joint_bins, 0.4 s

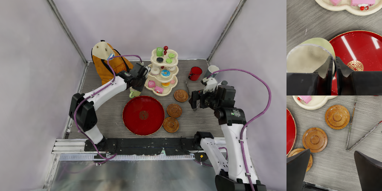R joints -5 40 49 -48 -15 -12, 217 -282 220, 77 21 -61, 26 -97 0, 82. L joints -39 100 85 -40 -6 -8, 338 46 161, 49 -28 -82, -50 -87 0, 6. Camera -116 16 854, 50 2 -87, -1 -100 -2

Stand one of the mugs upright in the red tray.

128 128 128 128 128 128 244 104 98 99 117 98 81 0
